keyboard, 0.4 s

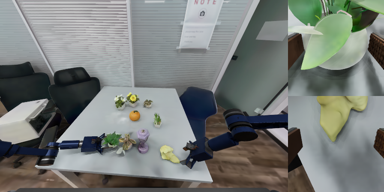R 221 589 271, -37 91 20, 49 0 87, 75. L -219 648 384, 92 30 23, 24 0 -97, 73. Base. Camera 668, 0 55 83, 100 0 0

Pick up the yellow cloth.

L> a49 r7 s13 z3
